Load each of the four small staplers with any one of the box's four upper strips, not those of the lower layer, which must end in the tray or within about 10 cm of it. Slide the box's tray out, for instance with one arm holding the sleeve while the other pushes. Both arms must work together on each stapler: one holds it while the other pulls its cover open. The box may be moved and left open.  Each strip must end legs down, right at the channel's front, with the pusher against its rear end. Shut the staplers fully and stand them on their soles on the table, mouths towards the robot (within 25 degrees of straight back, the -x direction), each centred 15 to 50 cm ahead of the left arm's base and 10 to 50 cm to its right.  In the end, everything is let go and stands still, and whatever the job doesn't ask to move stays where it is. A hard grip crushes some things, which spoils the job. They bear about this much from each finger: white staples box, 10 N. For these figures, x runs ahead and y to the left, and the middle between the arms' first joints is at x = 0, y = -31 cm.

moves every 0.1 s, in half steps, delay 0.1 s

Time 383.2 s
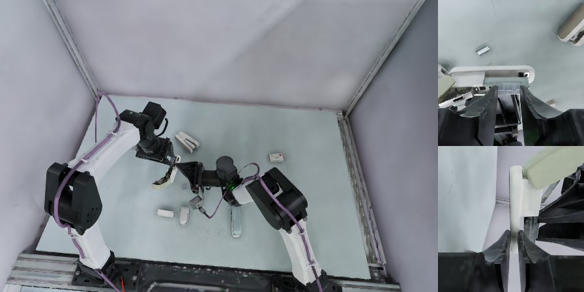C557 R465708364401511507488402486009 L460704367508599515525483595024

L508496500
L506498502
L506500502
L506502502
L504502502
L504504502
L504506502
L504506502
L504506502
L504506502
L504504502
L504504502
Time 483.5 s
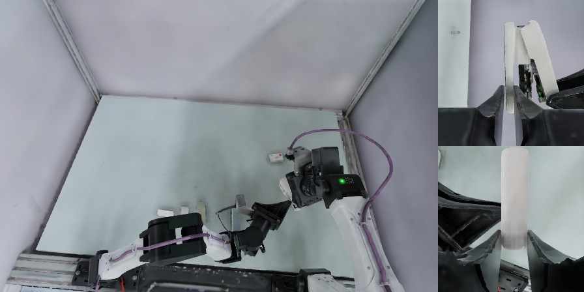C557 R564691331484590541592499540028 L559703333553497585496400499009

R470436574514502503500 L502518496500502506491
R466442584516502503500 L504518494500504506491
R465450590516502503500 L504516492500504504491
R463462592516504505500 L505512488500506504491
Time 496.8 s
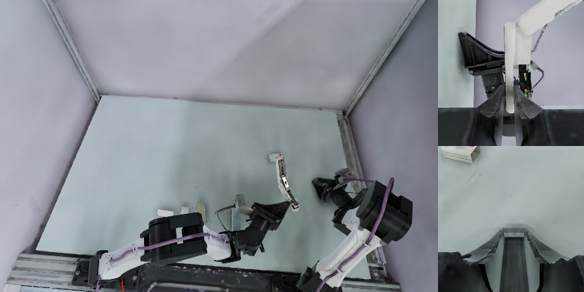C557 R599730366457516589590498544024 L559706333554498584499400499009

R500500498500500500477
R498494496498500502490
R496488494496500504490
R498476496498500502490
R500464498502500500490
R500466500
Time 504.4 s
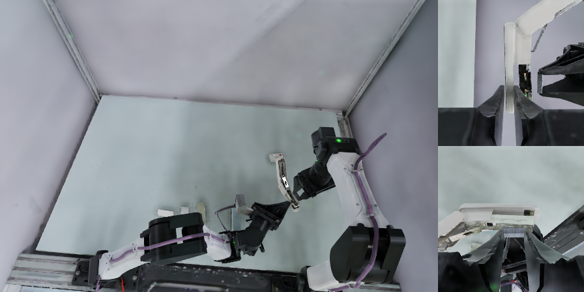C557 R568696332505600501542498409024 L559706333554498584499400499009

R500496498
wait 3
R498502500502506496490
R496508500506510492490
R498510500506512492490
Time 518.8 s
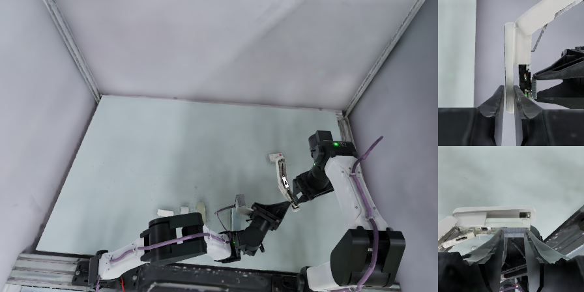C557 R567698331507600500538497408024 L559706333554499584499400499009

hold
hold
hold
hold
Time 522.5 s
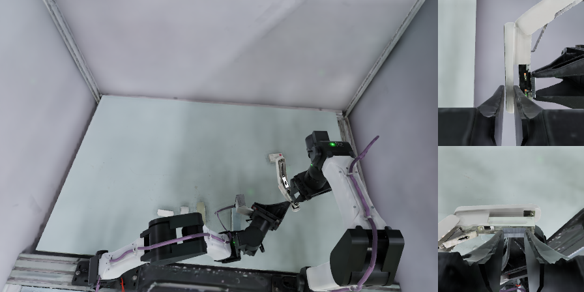C557 R566699331507600500538497407024 L559706333554499584499400499009

hold
R502502500
R500504502
R500504502
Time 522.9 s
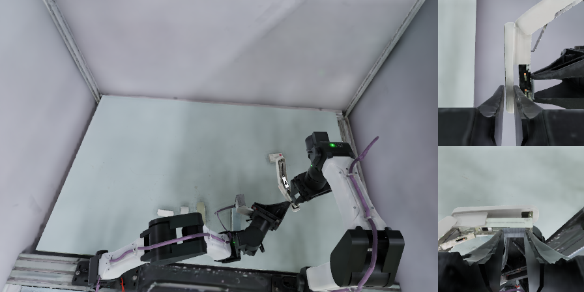C557 R566699331508600500538497407024 L559706333554499584499400499009

R500504502
hold
hold
hold
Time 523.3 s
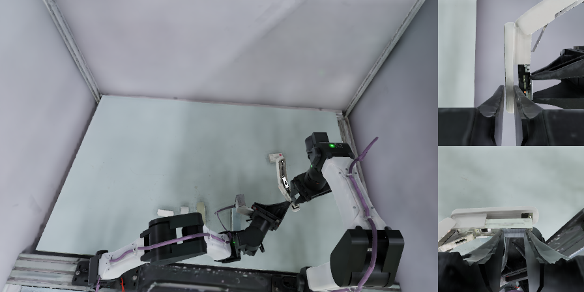C557 R566700331508600500538497407024 L559706333554499584500400499009

hold
R500500502502500502514
R500500502500500502508
R500500502500498502507
R498500500
hold
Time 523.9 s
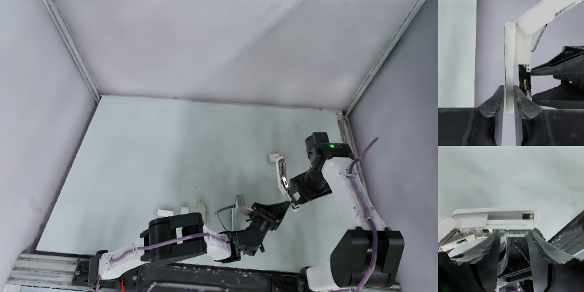C557 R566700331508600501538498407032 L559706333554499584500400499009

hold
hold
R497486490496498502500
R497474484492498502500
R497462488
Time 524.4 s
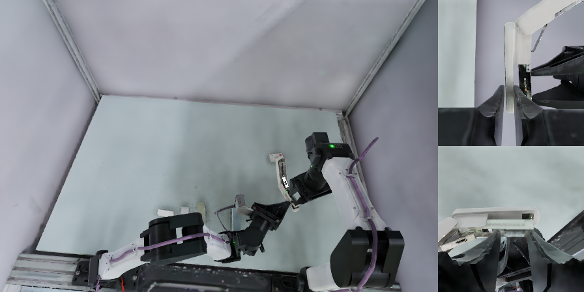C557 R566700331508600501538498408031 L559706333554499584500400499009

R497454490496500502500
R498460498
R500470498500498500500
R500470496500494500525
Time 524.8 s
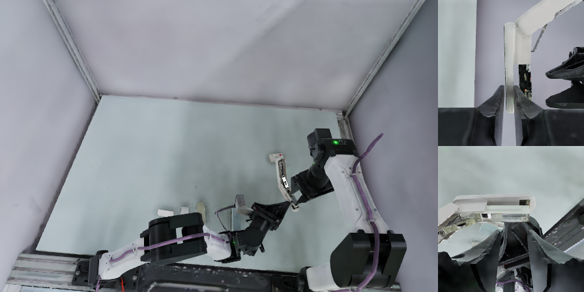C557 R565694330507600500539497408031 L559706333554499584500400499009

R500470494500488500525
R500462492504480502519
R499456490506474502500
R499448484508466502500
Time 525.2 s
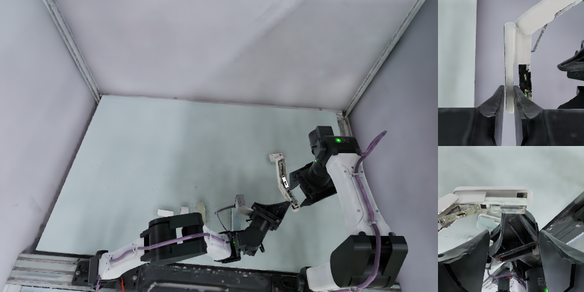C557 R565691329506600500544497410056 L559706333554499584500400499009

R499440480510460501500
R501430476514454501500
R501424474516448501500
R499424478522446501500
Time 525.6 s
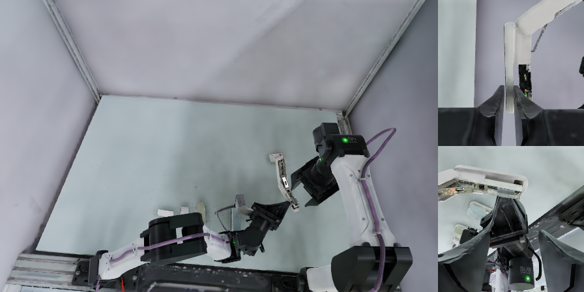C557 R565684327504600505559502419056 L559706333554499584499400499009

R499426482526446499500
R499434488528448498500
R498438492530448496500
R496442496530448494500
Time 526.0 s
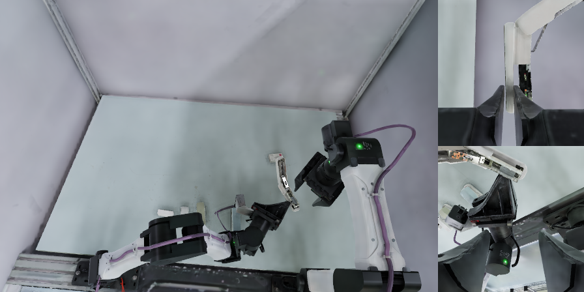C557 R566674324501599517576510436056 L559706333554499584499400499009

R494444500528448493500
R490446505528446493500
R490450509526444491500
R489456513524444491500
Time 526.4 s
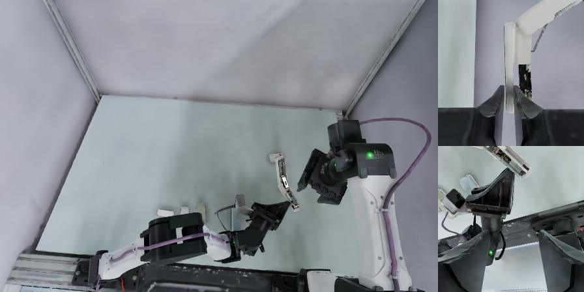C557 R565667323499596528589514457056 L559706333554499584499400499009

R489456517524444491500
R485460521523444489500
R485462525521444489500
R482468531519442487500
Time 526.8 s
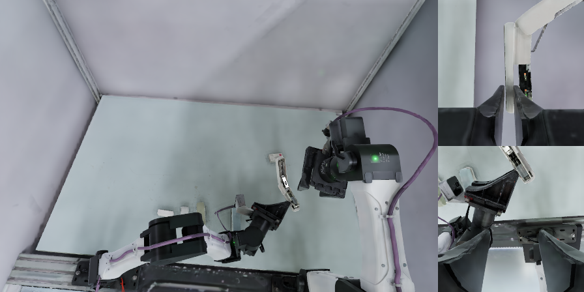C557 R564662324495593536598512483056 L559706333554499584499400499009

R482472539517442487500
R479478553519442487500
R477480563519444489500
R472484580529446488500
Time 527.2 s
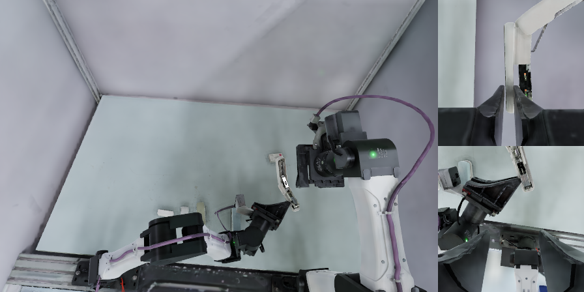C557 R562659328490592538599507510056 L559706333554499584499400499009

R469484598538448490500
R466500606538456494500
R464518610532466496500
R466530604524474497500
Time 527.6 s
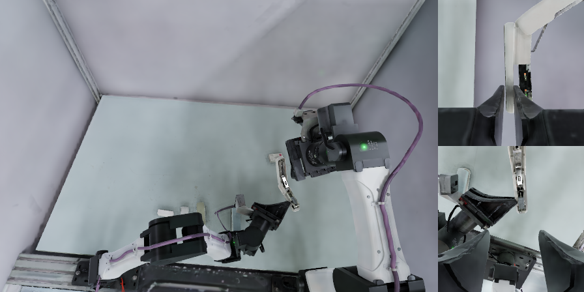C557 R559659337485588545595500532056 L559706333554499584499400499009

R467544602516482499500
R469548598514490501500
R473548588510494503500
R472544580510496503500
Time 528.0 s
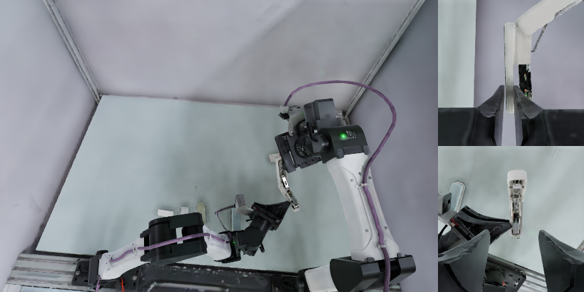C557 R556668348483588545592497539056 L559706333554499584499400499009

R474538576510496503500
R476530567510496503500
R477524561510498503500
R482524547510498503500
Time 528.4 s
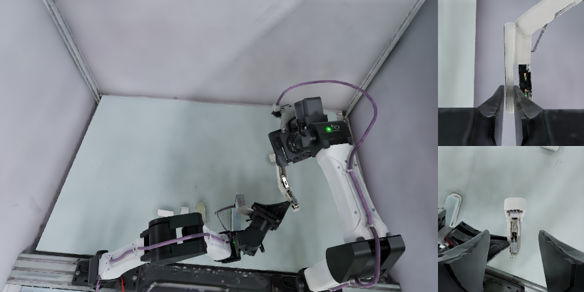C557 R554675356483588544591497540056 L559706333554499584499400499009

R486526535510498503500
R487526525508498504500
R489520521508498504500
R489510523510498503500
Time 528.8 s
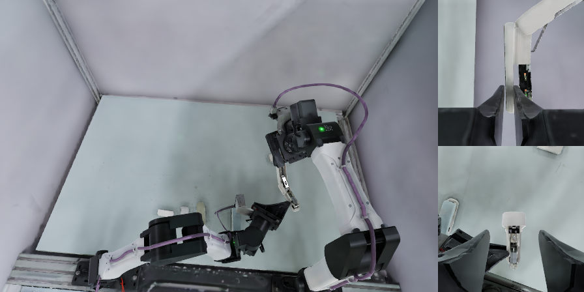C557 R554680357483589543591498541056 L559706333554499584499400499009

R489506521512498503500
R489506519512498503500
R491502519512498503500
R491496517512498503500
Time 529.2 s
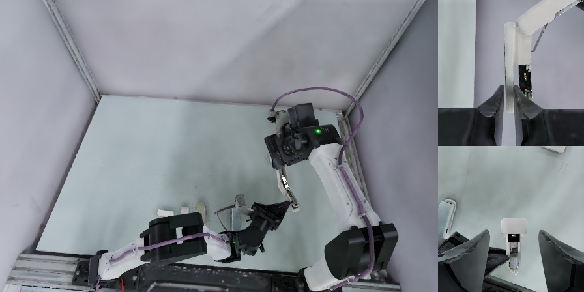C557 R554685357483589542591498541056 L559706333554499584499400499009

R491490517512498505500
R491488515512498505500
R491486515512498503500
R491484515512500503500
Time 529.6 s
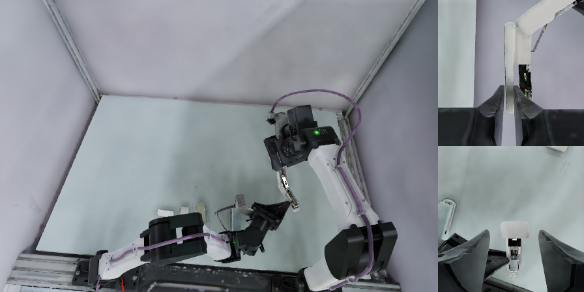C557 R554686357483590541591499541056 L559706333554499584499400499009

R491482517512500503500
R491482517512500503500
R491482515512500503500
R493482514512500503500
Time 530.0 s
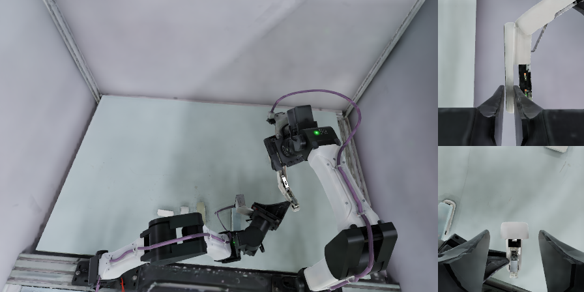C557 R553686358483589542591498541056 L559706333554499584499400499009

R493488510508500504500
R496494506
R498502502
R498506498
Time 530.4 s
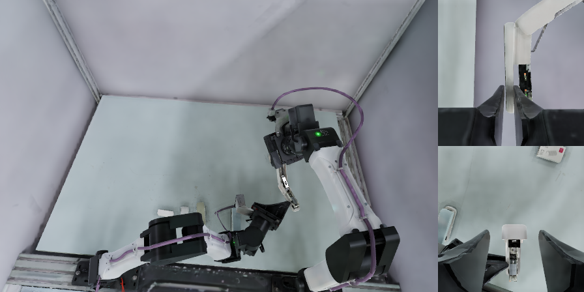C557 R553683359482587547591497541056 L559706333554499584499400499009

R498506498
R500506498
R500504498
hold
R500504500
R500504500
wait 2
R502504500498500500495
R502504500498500500495
R502504500500500500495
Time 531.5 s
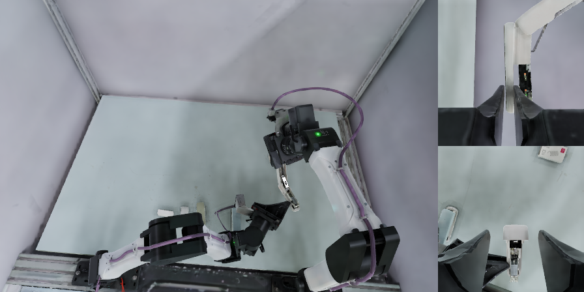C557 R552683359481586547591498541054 L559706333554499584499400499009

R502504500500500498492
R502502500500500498495
R502500500500500498492
R502500500500500498492
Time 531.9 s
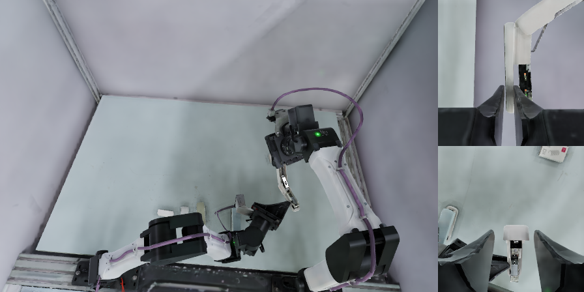C557 R552684359481587546591498541045 L559706333554499584499400499009

R502500500500500498495
R502500500500500498492
R502500500500500500492
R502500500500500500492
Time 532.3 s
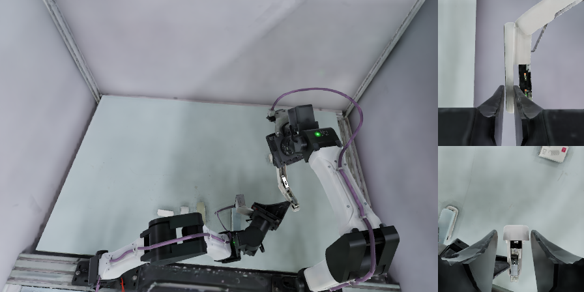C557 R552684359481587546591498541036 L559706333554499584499400499009

R502500500500500500492
R502500500500500500492
R500500500500500500492
R500500498500500500492
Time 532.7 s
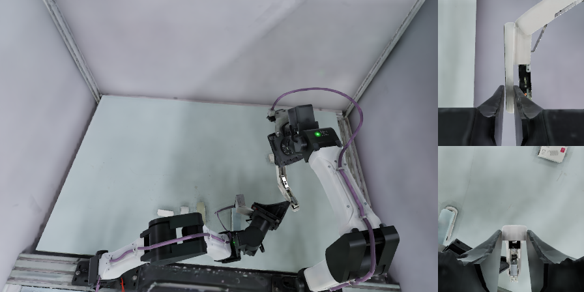C557 R552684359482587546591498541028 L559706333554498584499400499009

R500500498500500500495
R500500500500500500495
R501498490498498500506
R505496482
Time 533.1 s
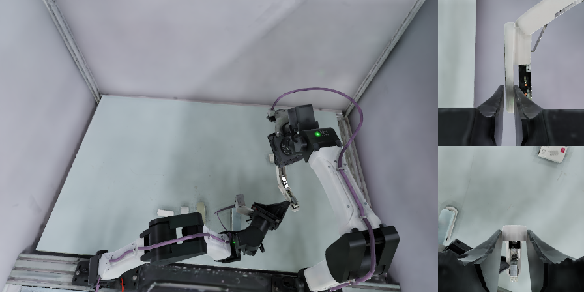C557 R552684359482587546591498541028 L559706333554499584499400499009

R510490469
R514486457
R519482441
R522480431
R526484423498494500500 L498502506
R528490416496492498500 L495504510
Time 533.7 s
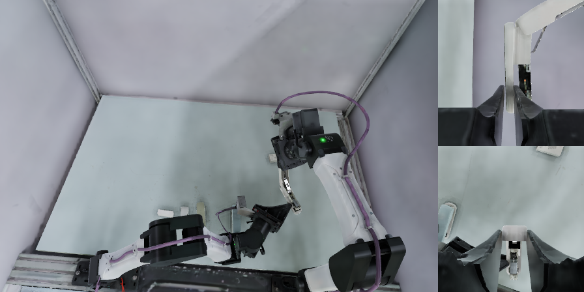C557 R555682355482586548592497539028 L560705331556498583498400498009

R527504414496492498500 L495504510
R528516416494492498500 L495504512
R528530418492492498500 L495504512
R528540422492492496500 L495500510
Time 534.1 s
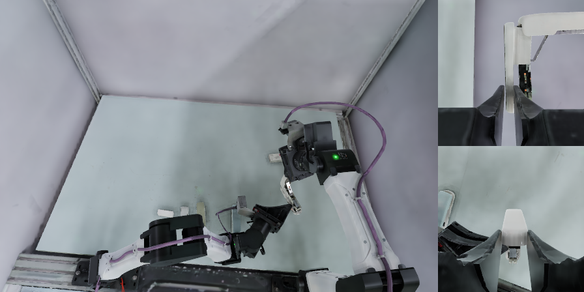C557 R559681346481584551592497539028 L560706330556499583500400499009

R524550431490492497500 L495498510
R523556435490492495500 L495494510
R519558445490494495500 L496490506500498494491
R518558453490494495500 L500490500
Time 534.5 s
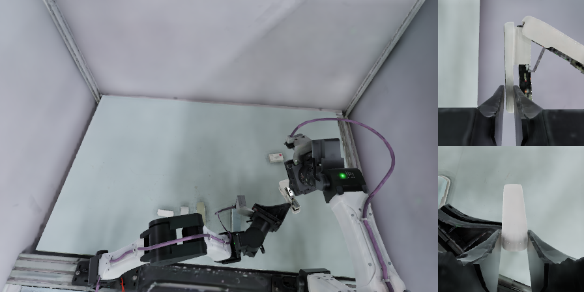C557 R562686338480584551592497540028 L559707332555500584502400499009

R514550463492496496500 L504490492
R513542473494496496500 L505492490
R509530483 L505494488
R507526488 L505496490
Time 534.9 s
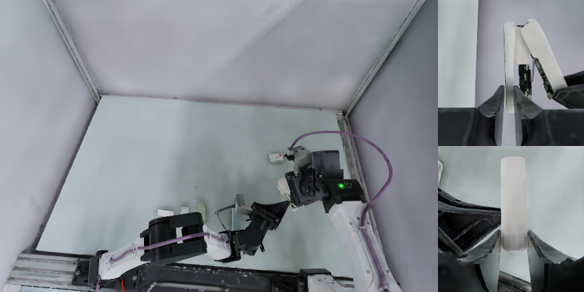C557 R564693333481586547591498541028 L559706333553499585499400500009

R505524490 L505498490
R506522492 L505498490
R506520494 L505500490
R506520494 L506500492
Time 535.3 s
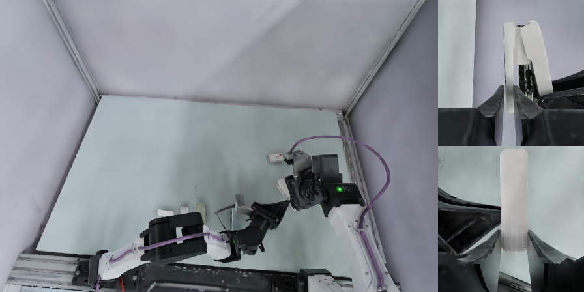C557 R564697332481586547591498541028 L559705333553498585498400499009

R504516496 L504502494
R504514494 L504502496
R504512494498500500500 L504502496
R504510494 L502502496
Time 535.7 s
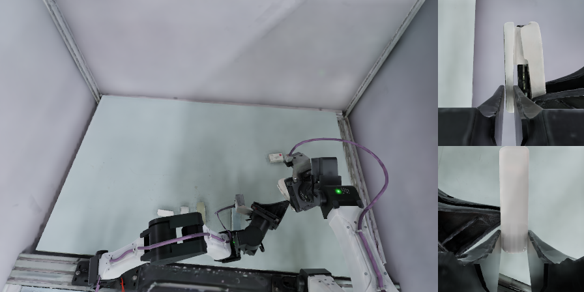C557 R564699331481586547591497542028 L559705333553498585498400499009

R504510494 L502502496
R504508494 L502502496
R504508494 L502502496
R502508496
R502508496
R502508496
R502506496
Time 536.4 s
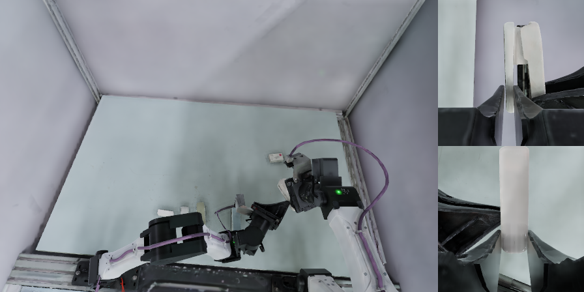C557 R565699331481586547591498541028 L559706333554499584499400499009

R500504496
hold
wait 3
R500500498500500498490
hold
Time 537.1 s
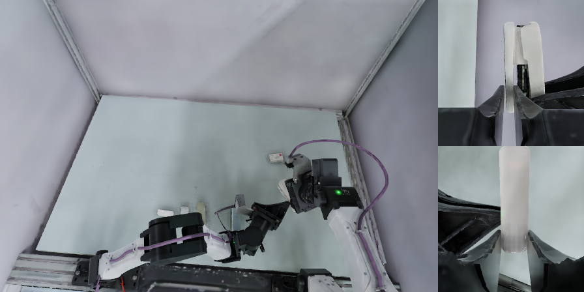C557 R565700331481587546591498541028 L559706333554499584500400499009

hold
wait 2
L500496500500500500514
L500496500500500500512
L500498500500498500511
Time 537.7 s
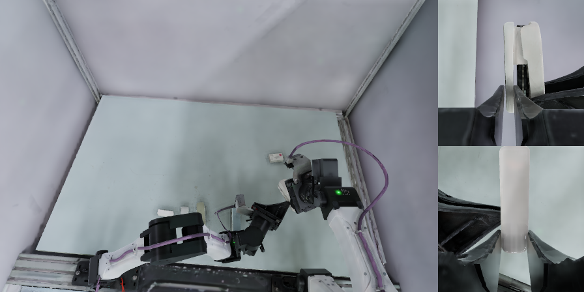C557 R565700330481587546591498541028 L559706333554499584500400499015

R500496504 L496500504
R498492508 L494500508
R498492508 L494500508
R498492508 L488498499500496498500
R498492508 L481496489
R498492508 L477498481
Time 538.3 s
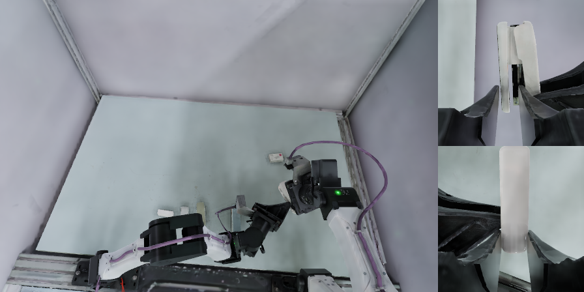C557 R565701329482588545591498541028 L559706332555499583499400499021

R500494508 L475498475
R502494508 L481500475
R502494508 L485504483
R500494508 L485522487498496506500
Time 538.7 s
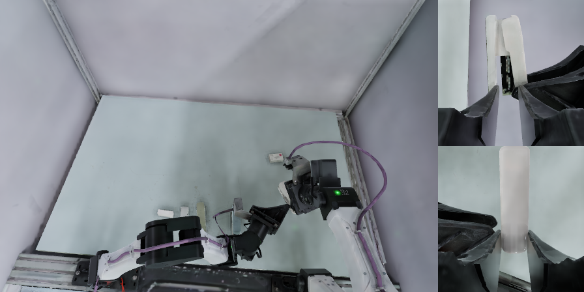C557 R565701329482588545591498541028 L557702328555496583495400498021

R500494506 L483540489497496512500
R498494506 L483548487497498516500
R498494506 L485546483497500514500
R498494506 L487542487499500514500
